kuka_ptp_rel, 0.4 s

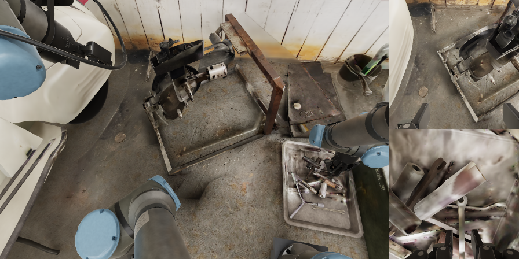R joints -99 -129 -121 -39 85 -17, 389 -501 43, -29 -5 -95, 15 -99 0, 26. L joints -45 -54 -110 -86 72 40, 372 346 603, 46 -1 -89, 3 -100 2, 88. Camera 33 4 944, 48 14 -87, 17 -98 -7

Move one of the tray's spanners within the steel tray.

R: PTP_REL {A1 0.06, A2 -0.47, A3 -0.33, A4 1.22, A5 -0.09, A6 -0.41}
R: GRIP(26.0)
